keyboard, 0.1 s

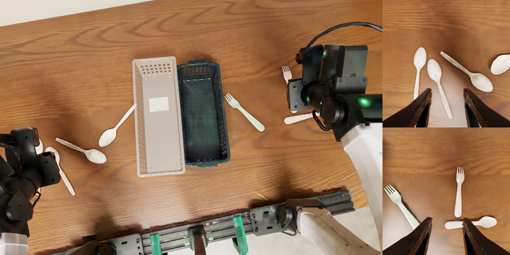R 271 579 225, 4 87 50, 98 -12 14, 37. L -353 602 50, -23 85 48, 96 12 24, 38. Camera 753, 1 98 21, 100 -1 0

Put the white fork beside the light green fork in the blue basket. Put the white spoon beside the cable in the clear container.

R> d5 f9 w8 k4 e1 x1 L> a10 f7 k4 l1 x2
